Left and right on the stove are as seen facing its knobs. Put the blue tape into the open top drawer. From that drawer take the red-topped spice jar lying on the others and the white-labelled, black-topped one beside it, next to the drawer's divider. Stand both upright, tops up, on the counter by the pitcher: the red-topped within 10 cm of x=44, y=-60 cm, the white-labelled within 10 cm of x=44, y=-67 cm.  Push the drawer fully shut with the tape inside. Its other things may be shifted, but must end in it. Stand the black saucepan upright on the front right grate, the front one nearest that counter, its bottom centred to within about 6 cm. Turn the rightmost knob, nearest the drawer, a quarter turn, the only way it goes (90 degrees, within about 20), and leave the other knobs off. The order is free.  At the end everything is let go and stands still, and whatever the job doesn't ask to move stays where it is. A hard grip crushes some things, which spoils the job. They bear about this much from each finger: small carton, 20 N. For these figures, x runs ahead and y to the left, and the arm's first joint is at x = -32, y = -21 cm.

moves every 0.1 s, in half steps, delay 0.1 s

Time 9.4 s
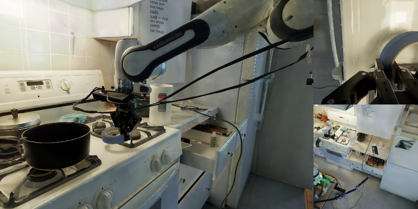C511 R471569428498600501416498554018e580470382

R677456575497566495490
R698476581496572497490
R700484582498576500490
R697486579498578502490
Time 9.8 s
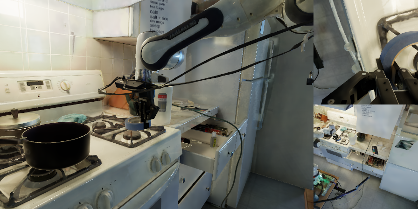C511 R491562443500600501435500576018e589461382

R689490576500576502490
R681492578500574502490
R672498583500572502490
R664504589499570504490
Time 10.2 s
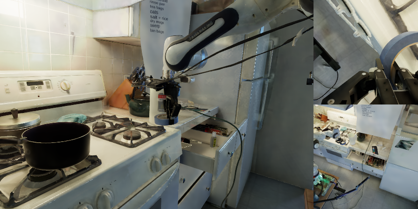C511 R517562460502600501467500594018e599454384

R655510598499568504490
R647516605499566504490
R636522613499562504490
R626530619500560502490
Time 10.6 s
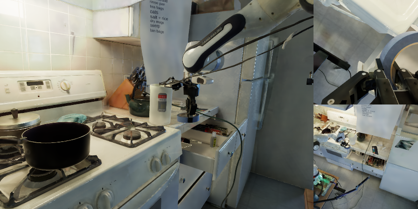C511 R541564478501600500498500600018e604453388

R619538628500560502490
R613542637500560502490
R606542642500558500490
R602540643500556500490
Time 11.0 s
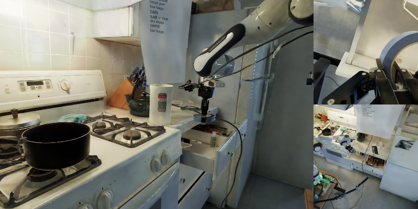C511 R561569497500600500526500596018e606457396

R582534619500546500490
R562526593498538500490
R533514553496526499490
R510504524496516499490
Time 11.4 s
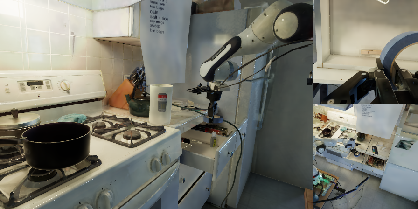C511 R575574515500600502546498589018e606465406

R497498506496510501490
R496494497496508501490
R499494494496508501490
R501494492496508501490
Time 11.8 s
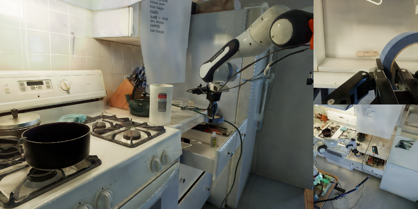C511 R575575518501600502548498588018e606468408

R503496494496506501490
R503496494
R503498496
hold
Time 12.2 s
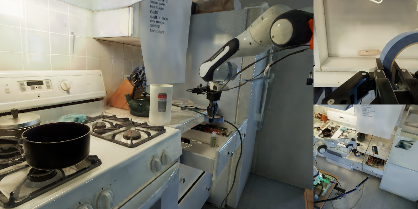C511 R575574517501600500551499586018e606468408

hold
hold
hold
hold
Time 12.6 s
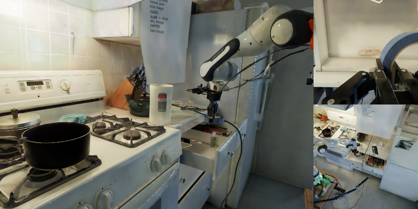C511 R575574517500600500551500586018e606468408

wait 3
R502528502
R501558504
R501602508
R501640514
R500664520
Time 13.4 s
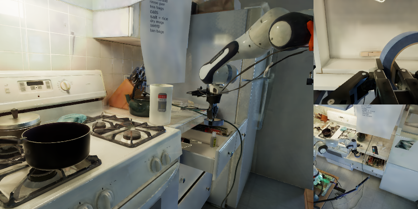C511 R575580516500600498552502586018e605470410

R502674523
R501670529506496499490
R498662532506494499490
R496636534506494499490
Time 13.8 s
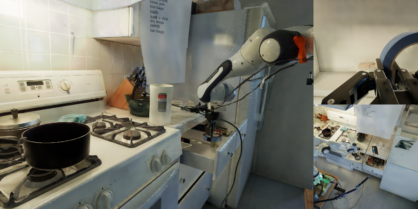C511 R576604516500600498553502585018e603481416

R496612532506494499490
R495582529506494501490
R495562528506494501490
R496540524506494501490
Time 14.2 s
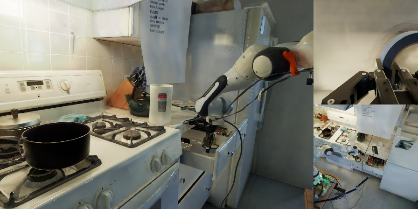C511 R576620517501600497553502585018e601492420

R498524522506494501490
R498516520506494501525
R499516516506494501525
R499516514506494501525
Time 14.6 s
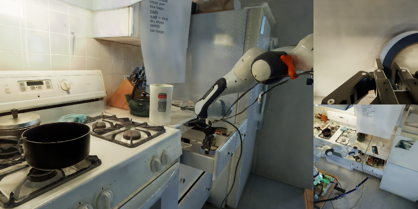C511 R575622519501600498553501585022e601495421

R500516512506494501515
R501516508504494501506
R501512506
R499506504
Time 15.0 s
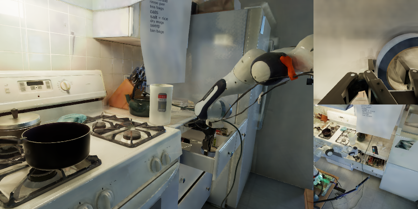C511 R575623520500600500551500586043e601496421

hold
hold
hold
hold
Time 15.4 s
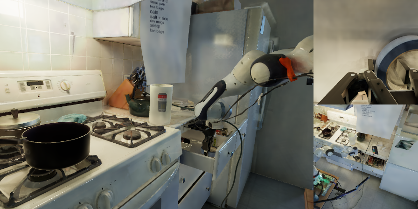C511 R575624521500600500550500586043e601496422

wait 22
R505472497
R507444495
R523416484500502500508
R538396472500500498508
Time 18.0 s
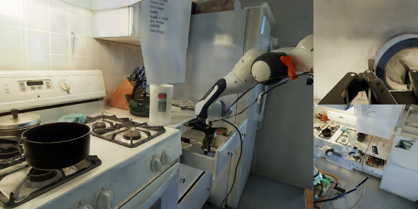C511 R575621521500600500551500586044e601494421

R561402454500500498506
R576412441
R584430432
R586444430
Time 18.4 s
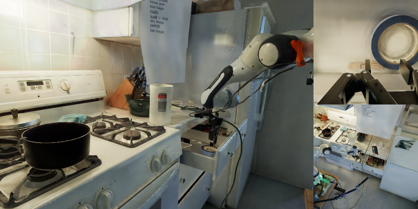C511 R583607517499600500552501585051e604481417

R576462441
R566478449505496497500
R556490460505496497500
R553496467507496497500
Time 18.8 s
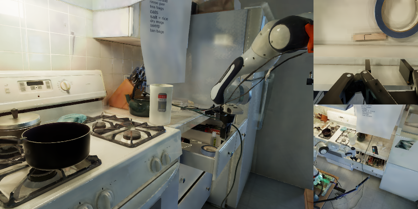C511 R594601508499600498552502585051e608470411

R557498466505496497500
R561500465
R552500471
R540500479
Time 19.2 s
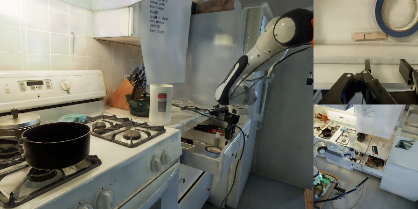C511 R599601505499600500552500585051e610466409

R529500487
R522502492
R521502496
R519502497
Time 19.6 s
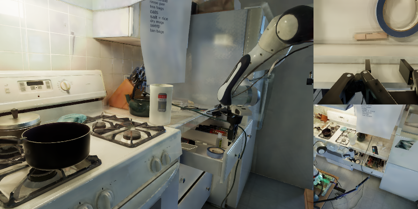C511 R601600503499600500552500585051e611465408

R519502497
R519502497
R511476506
R506448513
R499410528
R492380541502496498500
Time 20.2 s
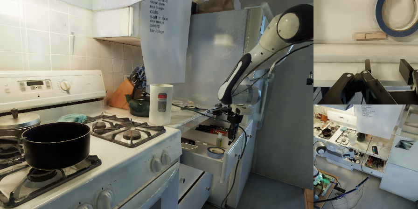C511 R601598503499600500552500586051e611463407

R498366575513496505500
R505364603523496508500
R521380628530496512500
R530394644534494516500
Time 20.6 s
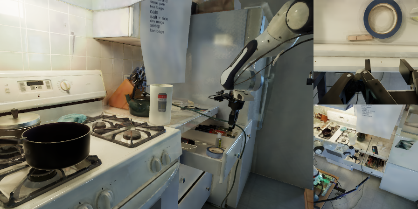C511 R601580511495600507551497586051e615458403

R543422663537494519505
R551446676537494521505
R558480684535492521505
R562508691531492518500
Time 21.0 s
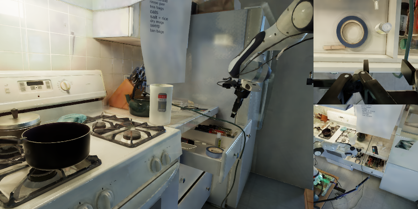C511 R609566529484596522549488586056e621458406

R557546686530492516500
R550572678528492513500
R530606648528492511500
R512626620527492509500
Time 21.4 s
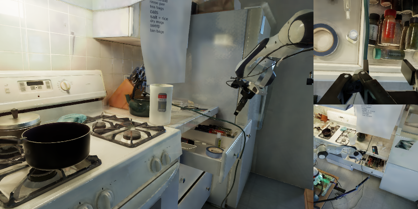C511 R620569549475591533547482586056e628468417

R499622591523494506500
R492608574520496504500
R491566559516498503500
R491532551512500502500
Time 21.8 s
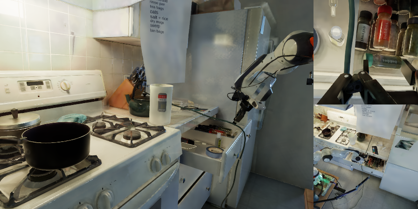C511 R622586557471587539544476586056e631480425

R494508544510502502500
R495500540510502502500
R496500534508502503500
R497506530506502503500
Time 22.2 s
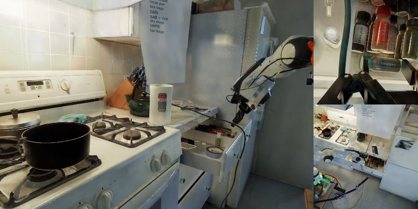C511 R621588559470586541544474586056e632484427

R497508526
R500506522
R499502516
R498498510
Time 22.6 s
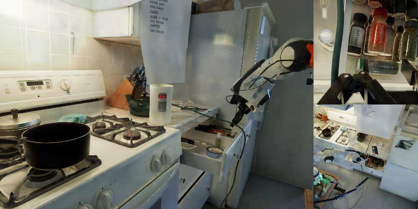C511 R621589562470585543545473585056e632486428

R497496504
R498494500
R499496496
R499498496
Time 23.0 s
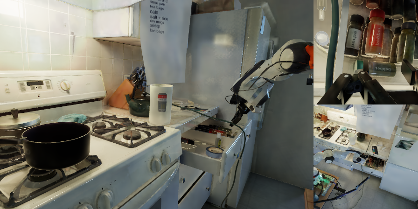C511 R621589564470585544545472585056e632487429

R499500494
R499500494
R499500494
R499500494
R499500494
R499500494
R499500494
R499500494
R499500494
R499498494
R499498496
R499496496
R499496496
R499496496
R500496498
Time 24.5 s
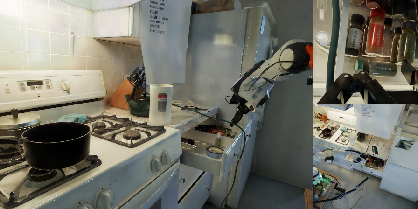C511 R621589563470585543545473585056e632487429

R500498498
hold
hold
hold
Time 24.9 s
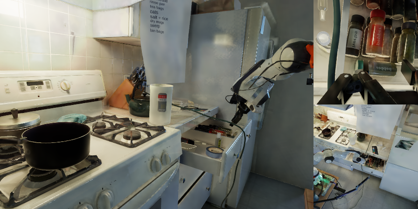C511 R621588563470585543545473585056e632487428

hold
R494522509498506512500
R487544516496512524500
R481570527491518537507
R480592541491520547507
R480594555495516538505
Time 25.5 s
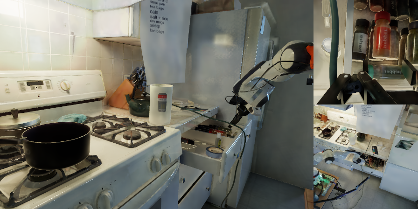C511 R618593562463583542552482583060e634490429

R478592563499512528500
R474582564501506514500
R466574563505504507500
R465568559
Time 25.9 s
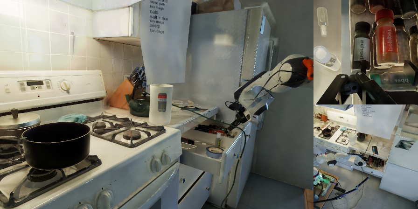C511 R615603566455579541559491581063e636503433

R465564555506500499500
R479548547505498497500
R493534535
R503522529
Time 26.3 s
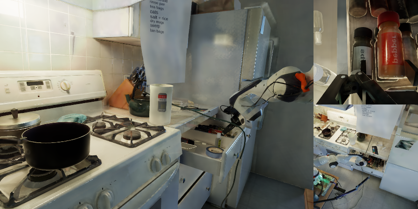C511 R610610571454579541559492581063e634515435

R508514522
R509510518
R509510516
R507508516
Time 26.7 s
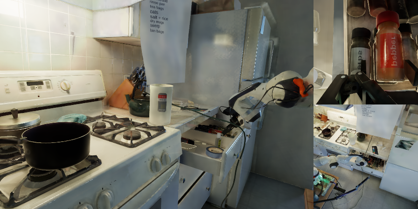C511 R610612572455579541558491581063e634520435

R505498517
R503496515506500499500
R506496513507500497500
R506496511
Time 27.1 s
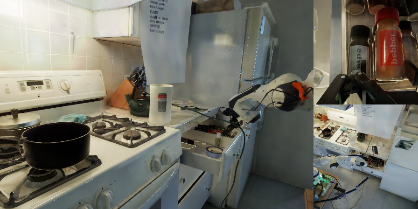C511 R610613572454579541559492581063e635523434

R506496509
R504494509
R501494506
R499492504
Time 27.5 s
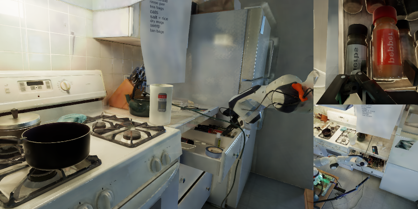C511 R611614573456579542559490580063e635524434

R497490504
R495488503
R495490503
R494490501
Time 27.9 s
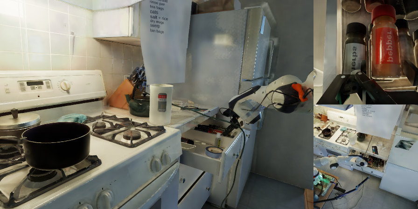C511 R611614574456579543558489580063e635524434

R496492501
R496494499
R498494498
R500496498
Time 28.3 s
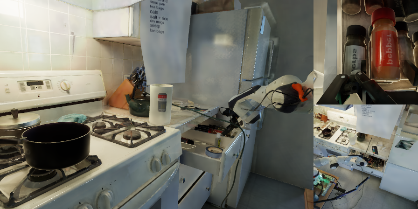C511 R610613574456579543558488580063e634524434

R500496498
hold
hold
R501500496
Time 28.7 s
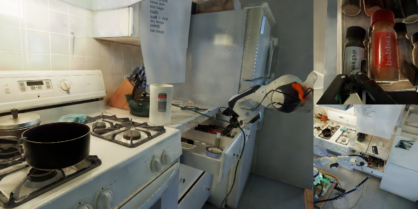C511 R610612574456578544558488580063e634524434

R501502496
R501502496
R501502496498500502460
R501502496498500502460
R501500496498500502460
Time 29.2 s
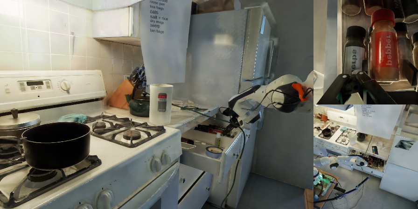C511 R610613574456578543558488580054e634524434

R500500498498500502460
R500498498498500502460
R500498498498500502460
R500498498498500502460
